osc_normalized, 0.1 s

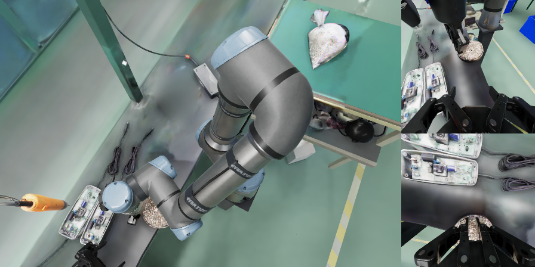R 270 -63 56, 0 -1 -100, 26 -97 1, 22. L 264 106 84, -15 -55 -82, -96 27 0, 87. Camera 49 -90 1073, 15 -29 -95, -89 -46 0

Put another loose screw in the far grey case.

[-0.002, 0.001, -0.005, 0.000, 0.000, 0.000, 0.49, 0.000, 0.000, 0.000, 0.000, 0.000, 0.000, -0.99]
